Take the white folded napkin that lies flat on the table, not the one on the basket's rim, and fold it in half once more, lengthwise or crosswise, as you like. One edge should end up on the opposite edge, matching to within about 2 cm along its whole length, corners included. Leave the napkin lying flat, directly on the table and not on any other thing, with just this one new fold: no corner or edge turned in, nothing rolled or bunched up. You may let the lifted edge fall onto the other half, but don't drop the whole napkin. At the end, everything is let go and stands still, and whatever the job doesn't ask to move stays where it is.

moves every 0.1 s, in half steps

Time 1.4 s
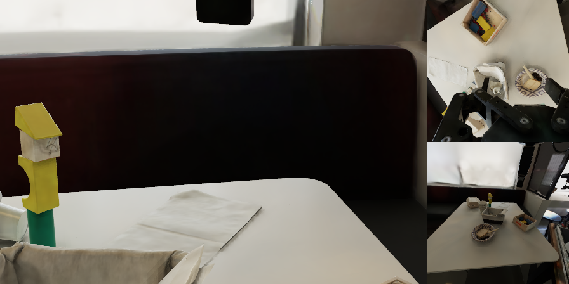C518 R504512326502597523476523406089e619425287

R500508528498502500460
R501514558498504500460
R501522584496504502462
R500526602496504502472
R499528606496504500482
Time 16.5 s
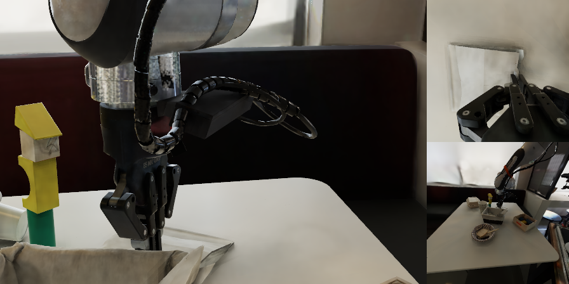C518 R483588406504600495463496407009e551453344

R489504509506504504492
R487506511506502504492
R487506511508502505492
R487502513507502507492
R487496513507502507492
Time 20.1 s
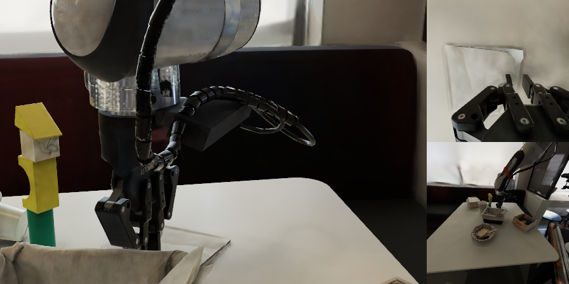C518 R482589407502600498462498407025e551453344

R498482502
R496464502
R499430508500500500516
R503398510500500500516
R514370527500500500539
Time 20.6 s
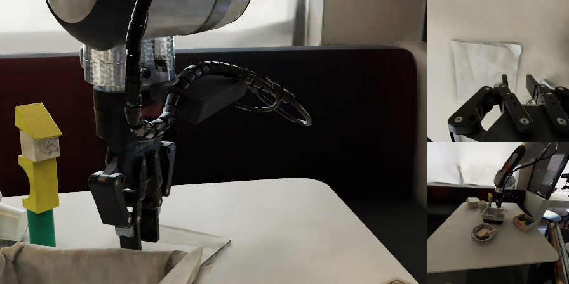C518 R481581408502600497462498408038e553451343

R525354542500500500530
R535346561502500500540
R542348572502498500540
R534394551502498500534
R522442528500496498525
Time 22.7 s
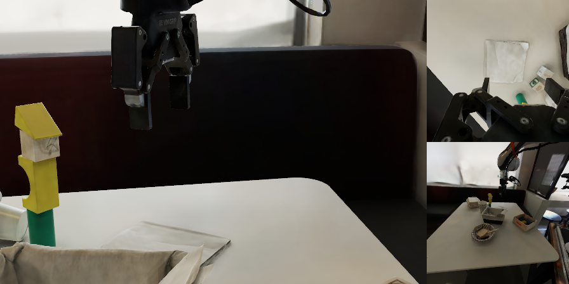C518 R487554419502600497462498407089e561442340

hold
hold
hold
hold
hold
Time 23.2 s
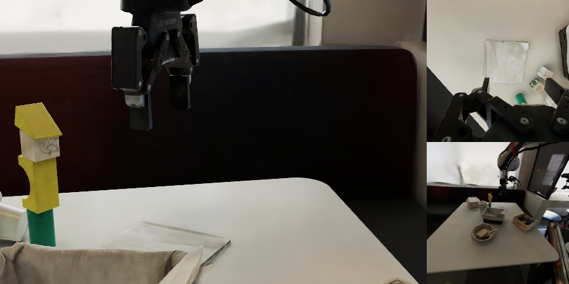C518 R487554419502600497462498407089e561442340

hold
hold
hold
hold
hold
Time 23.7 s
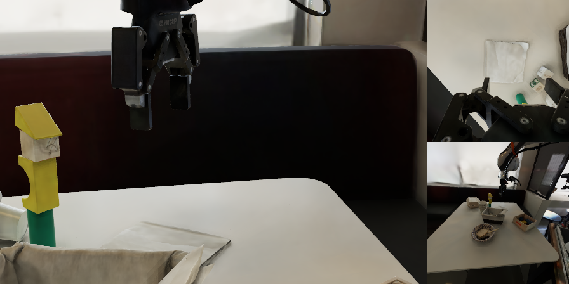C518 R487554419502600497462498407089e561442340

done
